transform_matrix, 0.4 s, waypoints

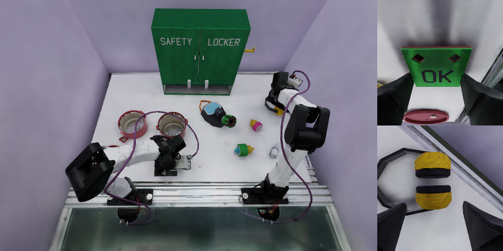R 450 -469 81, 34 -66 -67, -78 -60 19, 81. L 135 175 16, 0 0 -100, -100 0 0, 67. Camera -107 37 850, 49 0 -87, -1 -100 0
right matrix: 0.523 -0.780 0.344 0.450 -0.454 -0.596 -0.662 -0.469 0.721 0.190 -0.666 0.081; gripper: 0.081
left matrix: -0.005 -1.000 0.001 0.135 -1.000 0.005 -0.002 0.175 0.002 -0.001 -1.000 0.016; gripper: 0.067

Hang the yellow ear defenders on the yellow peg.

right matrix: 0.558 -0.767 0.318 0.453 -0.461 -0.604 -0.650 -0.479 0.690 0.216 -0.691 0.043
left matrix: -0.007 -1.000 0.001 0.135 -1.000 0.007 -0.002 0.175 0.002 -0.001 -1.000 0.016; gripper: 0.027
